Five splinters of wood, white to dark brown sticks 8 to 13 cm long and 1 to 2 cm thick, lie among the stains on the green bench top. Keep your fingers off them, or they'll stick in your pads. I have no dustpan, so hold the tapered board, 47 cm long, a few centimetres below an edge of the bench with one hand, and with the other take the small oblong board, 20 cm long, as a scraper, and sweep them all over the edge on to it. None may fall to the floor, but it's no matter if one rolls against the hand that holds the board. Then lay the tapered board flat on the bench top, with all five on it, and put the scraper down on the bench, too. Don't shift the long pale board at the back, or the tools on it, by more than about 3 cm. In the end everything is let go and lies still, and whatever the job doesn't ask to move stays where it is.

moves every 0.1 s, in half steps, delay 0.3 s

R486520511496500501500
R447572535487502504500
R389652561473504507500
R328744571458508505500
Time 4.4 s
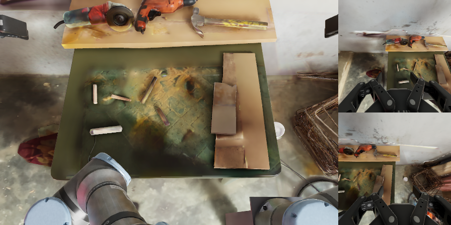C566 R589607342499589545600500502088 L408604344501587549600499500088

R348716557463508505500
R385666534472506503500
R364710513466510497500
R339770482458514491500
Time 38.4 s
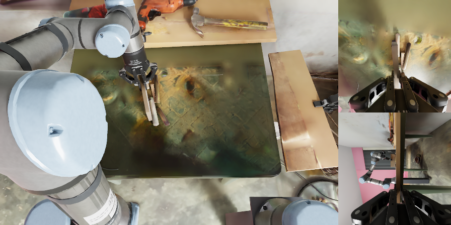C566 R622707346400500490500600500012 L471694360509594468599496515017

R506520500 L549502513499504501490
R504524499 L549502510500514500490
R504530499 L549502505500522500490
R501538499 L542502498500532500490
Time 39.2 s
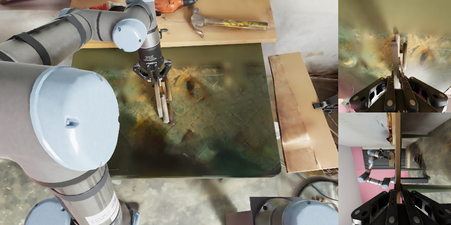C566 R623711346401500490500600501012 L481694363506594468600496507017

R487544498 L528502478499544501490
R482538498 L533502476499542501490
R477526500 L538502479499530501490
R476518498 L543502481500520500490
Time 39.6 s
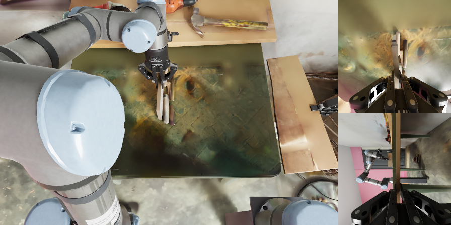C566 R623717346401500490500600501012 L485694361499595467599496487017

R477510500 L545502483500510500490
R479508498 L548504486
R480504500 L550504488
R482502498 L551504489500496500490
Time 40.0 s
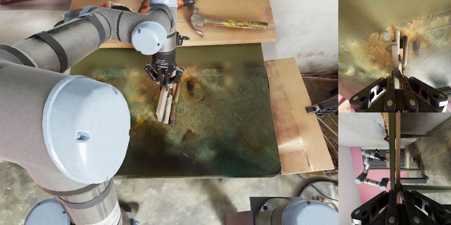C566 R620720346401500490500600501012 L489694358495594468597496475017

R482500501 L550502490
R482500501 L550502490500492500490
R482500501 L551502492500490500490
R483498500499498501490 L551502492500490500490
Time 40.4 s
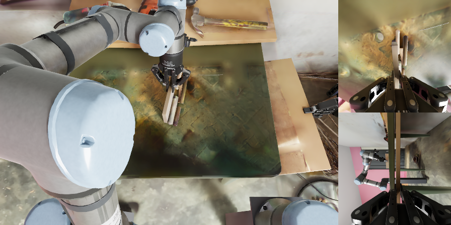C566 R618720346401500490500600500012 L494694357495595468597496475017

R483498500 L548502492499490501490
R483498500 L545504492499490501490
R484498498 L541504493499492501490
R486498500 L538504493500492500490
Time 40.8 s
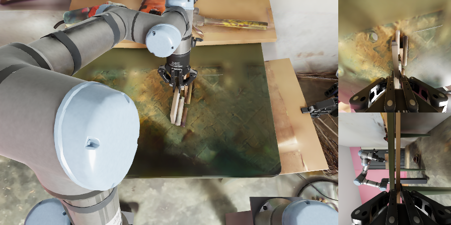C566 R616720346401500489500600500012 L501694356497595468598496479017

R489500500 L531502495
R490500501 L528502495
R492500500 L525502497
R492500500 L524502496500496500490
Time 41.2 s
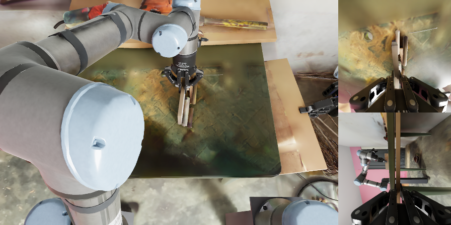C566 R614720346401500489500600500012 L505694356497594467598497482017

R492500500 L523504497
R492500500 L523504497
R492500500 L520504497
R492500500 L520502497
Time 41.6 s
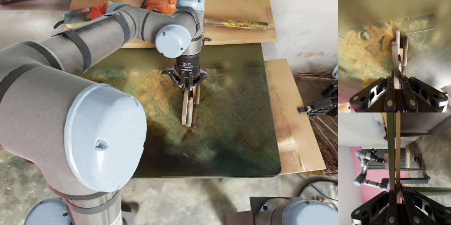C566 R613720346401500489500600500012 L508694355498595468599497484017

R494500500 L517502497
R494500500 L516502496
R494498500 L514502497500498500490
R494498500 L511504497
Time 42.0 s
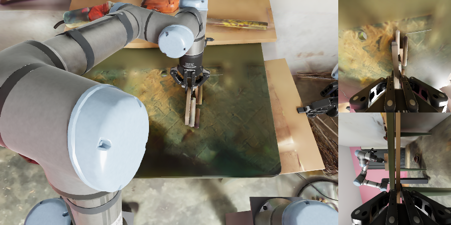C566 R612720346401500489500600500012 L510694355498595468599497485017

R496498501 L511504497
R497500500 L511504497
R497500500 L511502497
L510502499
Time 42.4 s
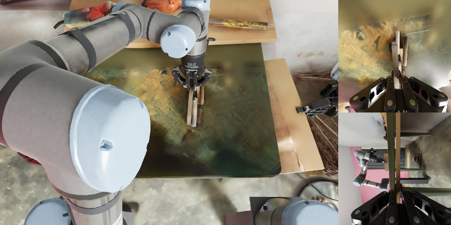C566 R612720346401500489500600500012 L512694355498595468599497485017

R497500500 L510502499499498501490
L510502499
R497500500 L510504499
L511504497
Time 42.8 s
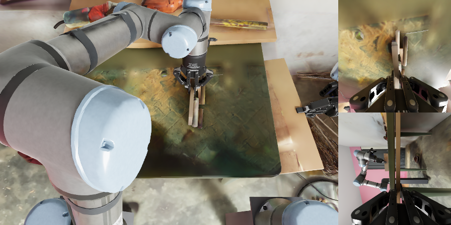C566 R612720346401500489500600500012 L513694355499595468599497486017

R497500500 L511504497
L510504496
L509502497
L506502497
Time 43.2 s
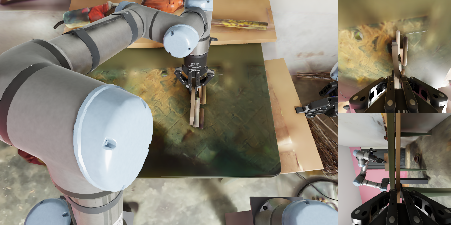C566 R611720346401500489500600500012 L514694355498595467599497486017

L503502497
hold
hold
hold
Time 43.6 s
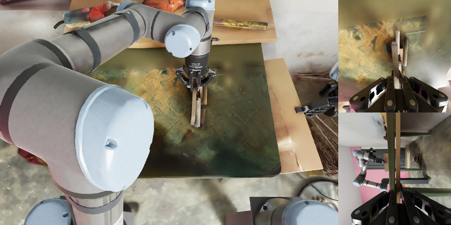C566 R611720346401500489500600500012 L515694355498594467599497486017

hold
L513502504499494499490
L521502510499490499490
L532502516500486500490
L539500520501484499490
L542500523501484499490
L542500523501484499490
L544500522500484500490
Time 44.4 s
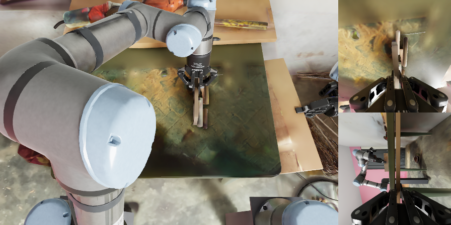C566 R611720346401500489500600500012 L517694356500594467600497491017

L547498519500486500490
L547498516500488500490
L548498512500492500490
L548498509
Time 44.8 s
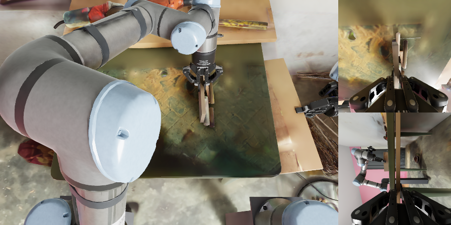C566 R611720346401500489500600500012 L523694358502594467600497497017

L548498506
L548498503
L548498500
L548498500500502500490
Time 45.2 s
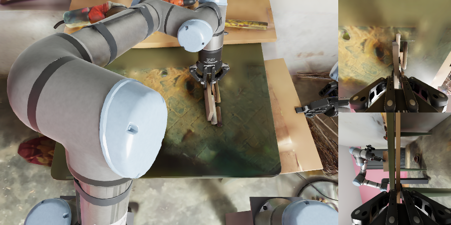C566 R611720346401500489500600500012 L528694359503594467600497501017

L548498498
L548500498500506500490
L550500496500506500490
L550500496500506500490
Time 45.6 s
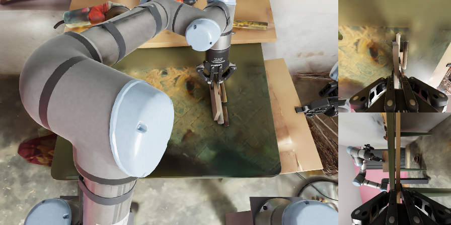C566 R611720346401500489500600500012 L534694359503594467600497500017

L550498496500506500490
L550498496
L550498496500506500490
L550498496
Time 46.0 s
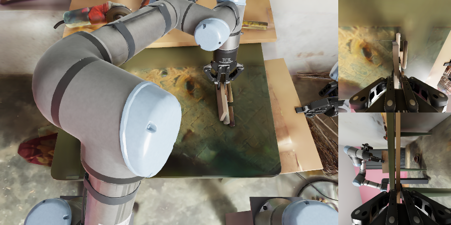C566 R611720346401500489500600500012 L540694359502594467600497498017

L550498496
L550498496501504499490
L550498496501504499490
L550498496501506499490
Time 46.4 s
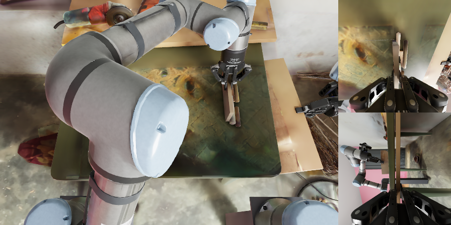C566 R611720346401500489500600500012 L546694358502594467600497496017

L550498496
L547500496
L547500496
L547500496
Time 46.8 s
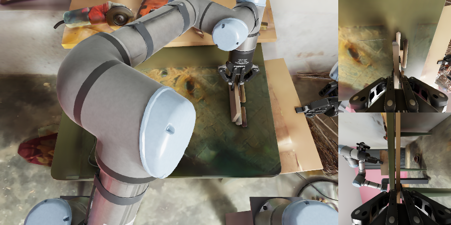C566 R611720346401500489500600500012 L552694358501594467600496494017

L550498496
L550498496
L550498496
L550498496
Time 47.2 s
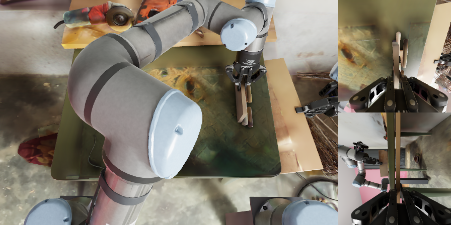C566 R611720346401500489500600500012 L558694357501594467600496493017

L550498496
L548498498
L548498498
L550498499
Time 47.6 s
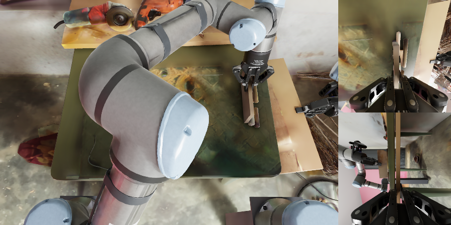C566 R611720346401500489500600500012 L564694356501594467600496493017

L550498499
L550498499
L550498499
L550500499
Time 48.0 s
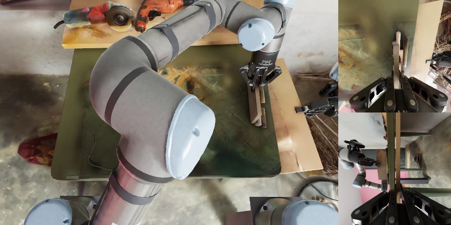C566 R611720346401500489500600500012 L569694356501594467600496493017

L550500499
L542500498
R508500500 L540498500
R516500499 L537498500
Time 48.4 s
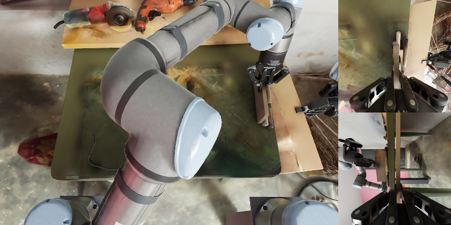C566 R611720346401500489500600500012 L575694356501594467600496493017

R524500499 L537498500
R530500499 L537498500
R524502499 L528498500
R521502499 L527498502
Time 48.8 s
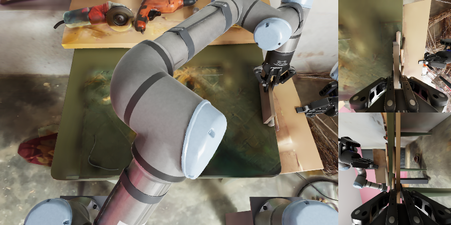C566 R612720346401500489500600500012 L580694355501594467600496493017

R516502499 L525498500
R513502499 L524498502
R510502499 L516494502
R507502499 L507490501
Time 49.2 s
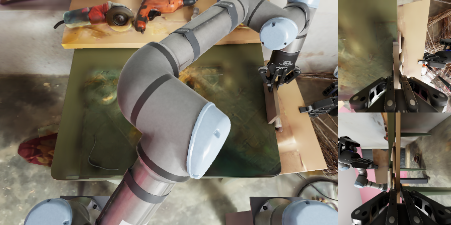C566 R615720346401500489500600500012 L584694355501594467600496493017

R504502499 L499488501
L493486501500498497490
L490484501
L489482503
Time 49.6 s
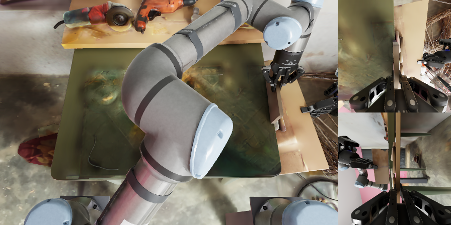C566 R616720346401500489500600500012 L586694355501594467600496493017

L489482506
L490482504
L490484504
L493484504
